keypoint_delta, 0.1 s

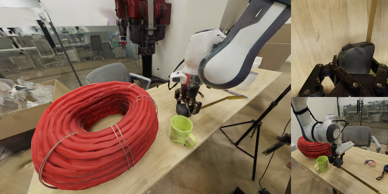R 183 353 361, 0 100 1, 38 1 -92, 75. Camera 408, -2 58 82, 100 4 0

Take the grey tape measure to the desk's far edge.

R503495498515501459484499533
